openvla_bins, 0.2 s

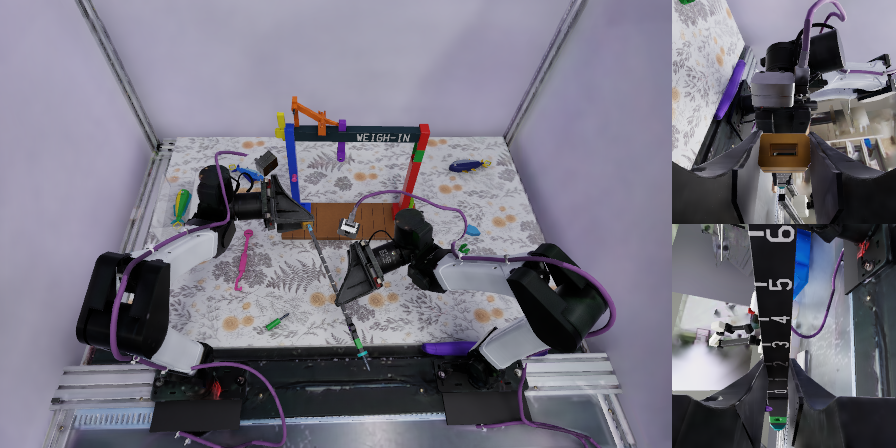R 7 143 752, -91 35 -20, -9 30 95, 16. L -59 -13 797, 99 -8 12, 9 -32 -94, 34. Camera 899, 2 -57 -82

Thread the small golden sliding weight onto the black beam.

128 128 128 128 128 128 0 129 129 128 128 128 128 0
